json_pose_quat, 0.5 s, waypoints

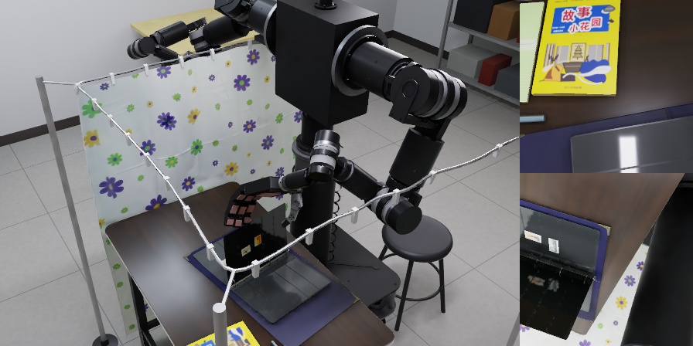R 171 -556 351, -1 -2 -100, -66 75 -1, 117, tips -37 85 167, 69 210 227, 65 238 202, 64 257 169. L 352 225 280, -48 -10 -87, -81 42 40, 117, tips -32 -93 163, 61 -217 210, 48 -243 186, 44 -261 153. Camera 1128 1295 1386, -46 -68 -56, -83 56 0
{"right": {"position": [0.171, -0.556, 0.351], "rotation": [0.010, 0.352, -0.936, 0.007], "gripper": 0.117, "thumb": [-0.037, 0.085, 0.167], "index": [0.069, 0.210, 0.227], "middle": [0.065, 0.238, 0.202], "ring": [0.064, 0.257, 0.169]}, "left": {"position": [0.352, 0.225, 0.280], "rotation": [0.236, 0.530, -0.810, -0.091], "gripper": 0.117, "thumb": [-0.032, -0.093, 0.163], "index": [0.061, -0.217, 0.210], "middle": [0.048, -0.243, 0.186], "ring": [0.044, -0.261, 0.153]}}

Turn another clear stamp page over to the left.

{"right": {"index": [0.068, 0.210, 0.227], "middle": [0.066, 0.238, 0.202], "ring": [0.063, 0.257, 0.169]}, "left": {"position": [0.355, 0.251, 0.284], "rotation": [0.237, 0.530, -0.809, -0.091], "thumb": [-0.031, -0.093, 0.163], "index": [0.059, -0.217, 0.210], "middle": [0.048, -0.244, 0.186]}}
